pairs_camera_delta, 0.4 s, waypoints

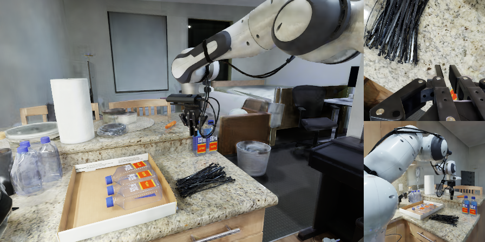R 51 53 872, 4 97 22, -81 -10 58, 15. Camera 438, -1 -97 -25

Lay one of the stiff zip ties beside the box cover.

position x=+108 y=+79 z=-13 rotation rx=+5.2 ry=+14.0 rz=+1.9 grip=+1
